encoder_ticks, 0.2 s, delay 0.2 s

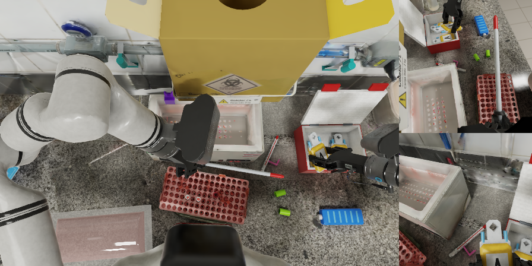R joints -2 66 -61 -104 -84 -96 164, 295 -333 162, 37 38 -84, 47 -86 -18, 50. L joints -87 -68 102 88 66 102 -160, 246 9 295, -8 -39 -92, -98 20 0, 8. Camera 149 5 845, 29 0 -96, 1 -100 0
2030,2801,1356,865,1088,957,3912,50,1059,1274,3203,3050,2803,3213,225,8

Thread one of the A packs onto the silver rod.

1953,2887,1477,899,1222,907,3707,8,1059,1274,3203,3050,2803,3213,225,0
